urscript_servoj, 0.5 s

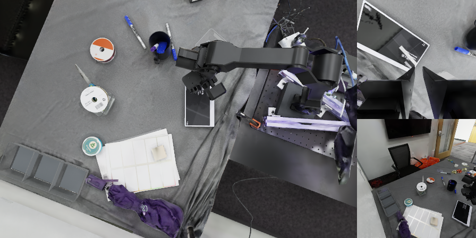R joints 8 118 91 -60 1 -44, 398 50 93, 5 -2 -100, 79 -61 5, 16. Camera 410 268 855, 2 -5 -100, -93 -36 0
servoj([0.1363, 2.0647, 1.5872, -1.0437, 0.0226, -0.7751])
rq_move(209)

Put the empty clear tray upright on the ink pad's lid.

servoj([-0.1473, 1.8784, 1.4420, -1.0153, 0.0264, -1.3280])
rq_move(158)
